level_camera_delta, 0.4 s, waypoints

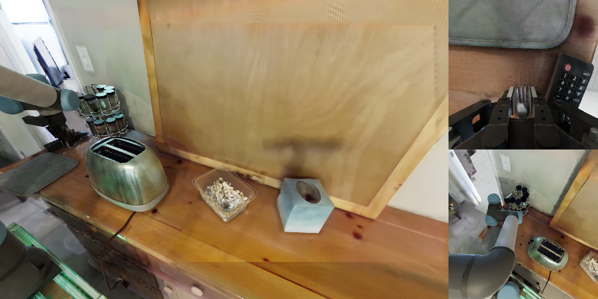R -712 504 715, 0 100 0, -97 0 24, 19. Camera 533, 3 57 82, 100 -5 0

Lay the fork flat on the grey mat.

R488470452500500500482
